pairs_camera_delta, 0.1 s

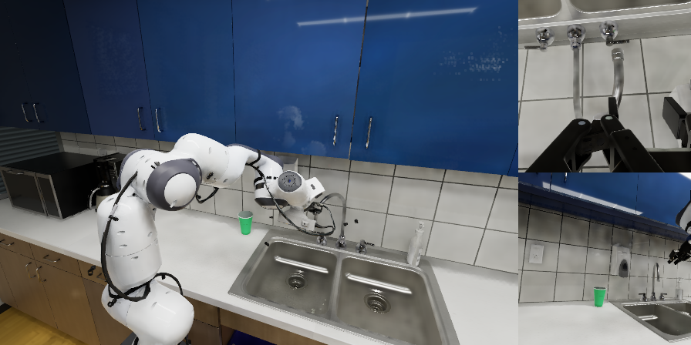R 203 156 1067, 33 38 86, -89 -17 42, 47. Camera 824, 0 -95 -32

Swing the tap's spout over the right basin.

position x=+17 y=+21 z=+30 rotation rx=-0.8 ry=+0.9 rz=-1.1 grip=+1
